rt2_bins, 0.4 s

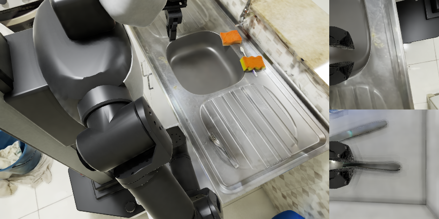R 149 -128 -206, 0 0 -100, 0 100 0, 10. L 351 296 101, -2 10 -99, 20 98 9, 22. Camera 23 -383 819, 19 43 -89, 91 -40 0

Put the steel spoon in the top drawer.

0 128 128 128 128 128 128 192 128 128 128 128 128 128 191
